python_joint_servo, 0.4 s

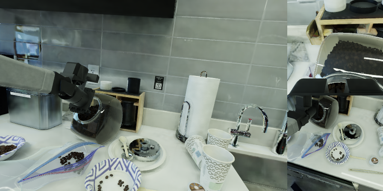R joints 20 123 106 -11 -9 0, 563 231 117, 77 44 -47, 47 -88 -7, 3. Camera 200 -265 342, 84 51 -20, 54 -84 11
arm.servo_j([0.345, 2.147, 1.853, -0.198, -0.159, -0.005])
arm.gripper.move(0.003)

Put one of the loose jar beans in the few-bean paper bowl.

arm.servo_j([0.345, 1.956, 1.727, -0.174, -0.160, -0.003])
arm.gripper.move(0.002)
